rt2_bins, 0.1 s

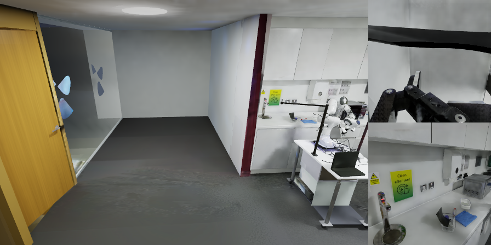R 356 -489 -100, 70 8 -71, 70 8 71, 87. Camera -2469 1889 1141, 93 0 -36, 0 -100 0

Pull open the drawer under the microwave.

0 113 127 130 127 141 127 1
